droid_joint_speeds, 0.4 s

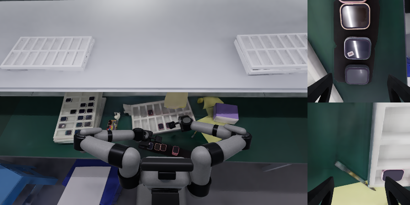R joints -55 54 -80 -124 -25 55 -68, 360 -163 114, 3 -15 -99, 98 18 0, 58. L joints -61 60 -95 -134 2 49 -39, 248 102 106, -4 -13 -99, -98 21 1, 63. Camera -109 26 1220, 52 3 -85, 2 -100 -3

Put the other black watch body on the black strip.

[0.00, 0.00, 0.00, 0.00, 0.00, 0.00, 0.00, 0.34, 0.00, 0.00, -0.01, 0.00, 0.00, 0.00, 0.01, 0.29]
